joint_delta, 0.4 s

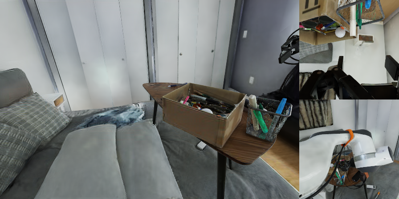R joints 13 -41 -48 -140 23 89 -115, 302 -49 229, 1 84 -55, -100 1 0, 70. Camera 43 467 332, 86 -27 -43, -32 -95 -6

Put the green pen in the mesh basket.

R501503499502501499491501
